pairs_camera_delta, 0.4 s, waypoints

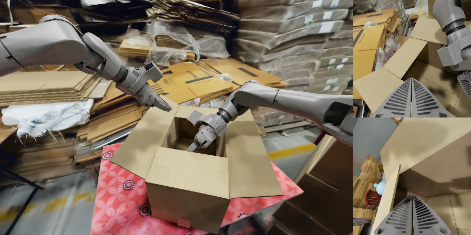R -4 173 531, -72 69 -7, 9 20 98, 0. L -34 -39 617, 56 38 74, 36 69 -63, 0. Base. Camera 661, -1 -83 -55

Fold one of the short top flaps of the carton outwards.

R: position x=-4 y=-60 z=-60 rotation rx=+8.8 ry=-5.7 rz=+5.7 | L: position x=+14 y=-8 z=+7 rotation rx=+3.2 ry=+0.7 rz=-2.9 | base forward=+0 left=+0 turn_left=+0.0
